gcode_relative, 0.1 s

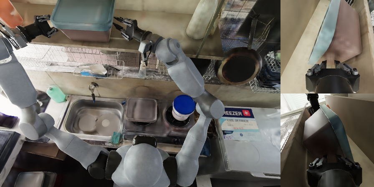R 552 181 890, 53 85 8, 20 -21 96, 26. L 547 416 887, 80 -60 -5, -21 -20 -96, 25. Camera -81 17 1282, 53 3 -85, 8 -100 2

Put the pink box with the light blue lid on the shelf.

T1 G91 G1 X-0.6 Y-0.1 Z0.5 A0.0 B0.0 C0.0 S25.8
T2 G91 G1 X-0.1 Y-0.2 Z0.4 A0.0 B0.0 C0.0 S25.7
